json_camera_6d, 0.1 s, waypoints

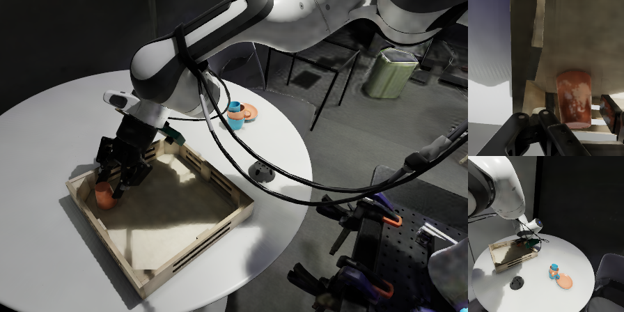R -273 70 623, -47 88 10, 80 47 -37, 48. Camera 542, 10 -73 -68
{"arm": {"position": [-0.273, 0.070, 0.623], "rotation": [0.368, 0.094, 0.925, 0.805, 0.466, -0.368], "gripper": 0.048}}

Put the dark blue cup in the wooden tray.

{"arm": {"position": [-0.273, 0.068, 0.619], "rotation": [0.366, 0.101, 0.925, 0.807, 0.461, -0.370], "gripper": 0.048}}
